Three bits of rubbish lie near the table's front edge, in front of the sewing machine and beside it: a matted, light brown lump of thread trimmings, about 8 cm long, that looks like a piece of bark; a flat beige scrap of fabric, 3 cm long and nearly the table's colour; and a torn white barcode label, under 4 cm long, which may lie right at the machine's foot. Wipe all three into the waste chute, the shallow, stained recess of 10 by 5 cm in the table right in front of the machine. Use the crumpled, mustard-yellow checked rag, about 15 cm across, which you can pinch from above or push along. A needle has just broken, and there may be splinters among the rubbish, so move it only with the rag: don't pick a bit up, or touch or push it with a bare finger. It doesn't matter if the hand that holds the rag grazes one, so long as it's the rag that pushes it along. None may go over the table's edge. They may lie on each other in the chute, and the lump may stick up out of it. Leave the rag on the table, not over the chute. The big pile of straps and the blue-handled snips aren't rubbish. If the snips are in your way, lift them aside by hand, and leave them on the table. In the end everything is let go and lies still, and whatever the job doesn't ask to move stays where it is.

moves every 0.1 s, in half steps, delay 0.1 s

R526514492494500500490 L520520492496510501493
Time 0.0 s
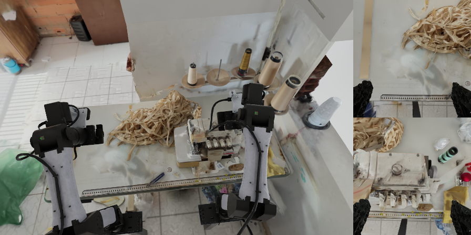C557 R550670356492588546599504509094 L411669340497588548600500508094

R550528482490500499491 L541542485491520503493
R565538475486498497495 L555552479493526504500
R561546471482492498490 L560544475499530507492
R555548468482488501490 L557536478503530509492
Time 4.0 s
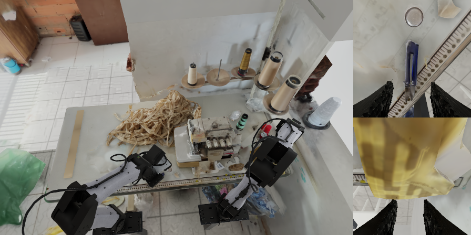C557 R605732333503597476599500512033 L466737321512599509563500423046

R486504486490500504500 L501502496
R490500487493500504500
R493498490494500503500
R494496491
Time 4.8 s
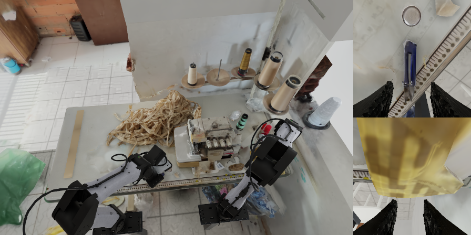C557 R604733331501596471599502512033 L466738321511599509562500422046

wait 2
R506510503503498500500 L496512499
R510520501503496500500 L492526500
R511532503 L492534500
R511540503 L497530506
R516542507504496499500 L503520511506500497500
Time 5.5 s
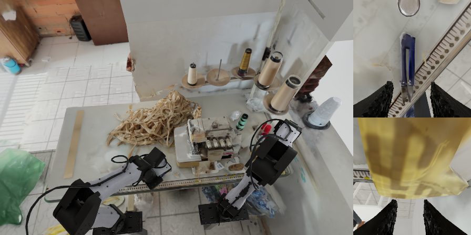C557 R603734331500595470599504512033 L465742319510599506562499421046

R517530511506494497500 L504510516507500496500
R518526513507494496500 L504510513506500497500
R517526514509496494500 L504510513
R515528513507496496500 L503512511
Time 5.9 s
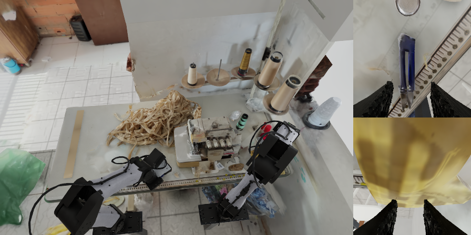C557 R603738330499595469599505512033 L465744320510599507561499421046

R515530513507496496500 L501512510
R515530513507496496500 L500512508
R514528511507496496500 L500508508
R514524511507496496500 L500506508
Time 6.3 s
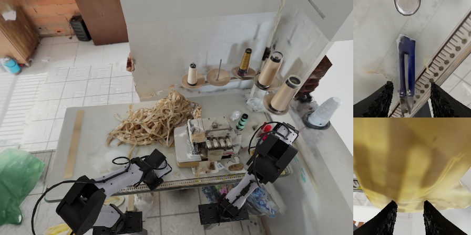C557 R603740330500595469599504512033 L465746320510599507561499421046

R514522511506496497500 L501502510
R514522511506496497492 L501502510503498497492
R514522511506496497492 L500502508503498497492
R513522513506498497484 L500502508503498497484
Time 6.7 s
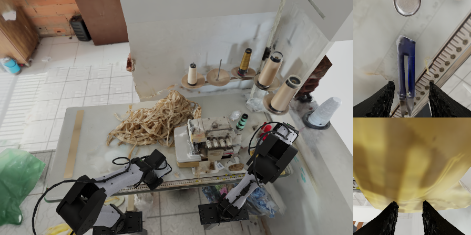C557 R603740330501595469599503512026 L466746320511599508561499421039

R511522514507498499484 L499500507501498499484
R510522516507498499486 L499500504501498499484
R510522516509498497490 L500500503500498500484
R510522516510498499490 L501500501500500500487
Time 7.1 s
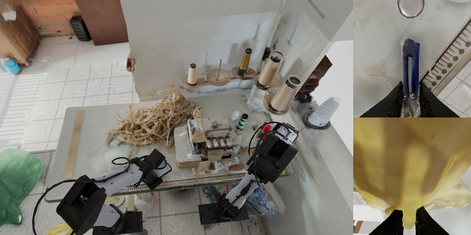C557 R604740330502595468599503513013 L465746321511599508561500421015

R508522517508498500491 L500500500500500500492
R507522516508498500495 L500500500500500500494
R507520516508498500495 L500500500500500500495
R508520517508498500495 L500500500500500500495
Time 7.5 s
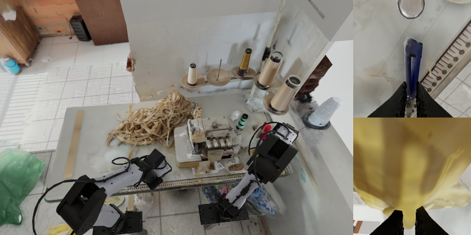C557 R604740330502595468599503513012 L465746321511599509561500421013

R507520516508498500490
R507520516508498500490
R507520516508498500490
R507520516508498500490
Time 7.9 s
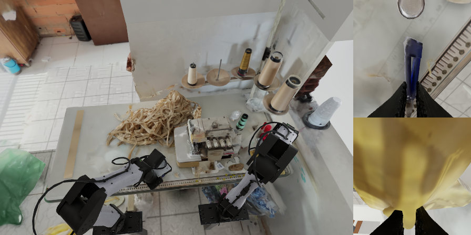C557 R604740330502595468599503513012 L465746321511599509561500421013

R507520516508498500490
R508520517508498500490
R507520516508498500490
R508520517508498500490
R507520516508498500490
R507520516508498500490
R506508511506500500490 L490470501
R503496506503502500490 L482442504500498500490
R503494506 L480436506
R499490504503510500490 L463430511503494497490
R496484501501518501490 L443438508501490499490
R497484500501520501490 L445454501499490501490
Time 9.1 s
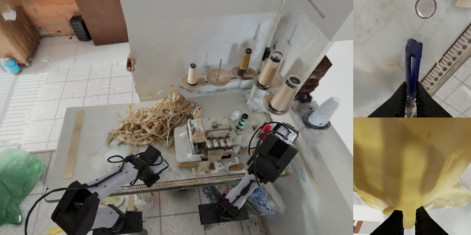C557 R604740330501595468599502511012 L459740323510599510566501425013

R494484500501526501490 L442462498499490499490
R496486501503532503490 L438470500499490499490
R494486503504538501490 L425474504500486497490
R496486504504542501490 L422480501499486496490
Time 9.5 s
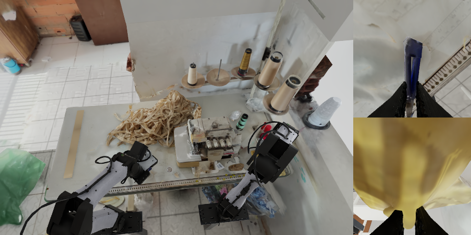C557 R603740329498594466600502501012 L447736325508599512574502433013

R496486501504544501490 L425486495497488494490
R496486501504544501490 L427490491497490494490
R496486501504546501490 L431492490497492494490
R494486503504546501490 L431492490499492493490
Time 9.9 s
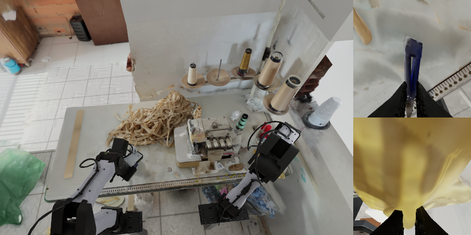C557 R602739328493594467599501483012 L431736327505599513582503443013

R494486503504544501490 L438494491497492491490
R493486501506550500490 L441506494497494491490
R493486501507556501490 L445520498497498491490
R493486501506560503490 L460532503500502492490
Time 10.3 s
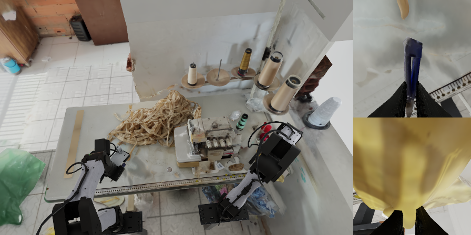C557 R601740327488594469593500463012 L418737326504599511587502451013

R492486500506562503490 L477540508503506492490
R490486501504562501490 L499538510506508492490
R489486503504564501490 L507532510506508492490
R489486503504564501490 L510516513507506493490
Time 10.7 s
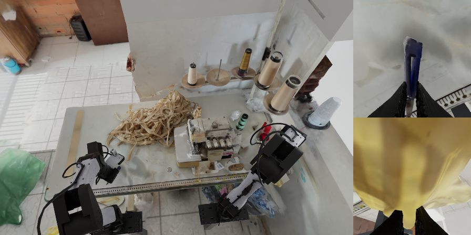C557 R600740326481595474580500440012 L413744325505599509587500451013

R487486501506564503490 L511504511507504493490
R484486498506564503490 L513498510507502493527
R483486497506564503490 L514498506504502493527
R479486496504564501490 L514498503503502492521
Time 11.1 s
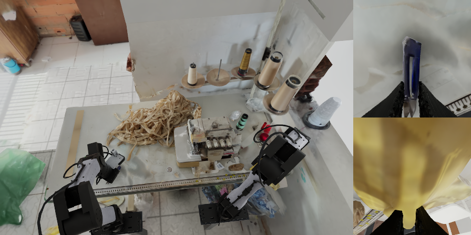C557 R599740325475595480560499420012 L413745326504599511587502450038

R480484497506564500490 L516498502503502492500
R480484500507560499490 L510468499503502492500
R487484501509556497490 L506438494503502492500
R494484503507550496490 L499416496504502493500
